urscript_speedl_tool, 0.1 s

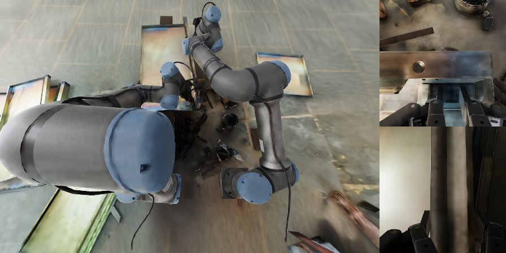R 5 662 833, -39 87 30, 92 38 12, 55. L 23 704 421, 37 93 5, 11 1 -99, 21. Camera 948, 1 94 33, 100 -1 0

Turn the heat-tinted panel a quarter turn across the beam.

speedl(in_tool([-0.007, -0.005, -0.006, -0.02, -0.02, 0.06]), a=5) # right
rq_move(93) # right
speedl(in_tool([-0.030, 0.005, -0.015, -0.02, -0.10, 0.05]), a=5) # left
rq_move(194) # left
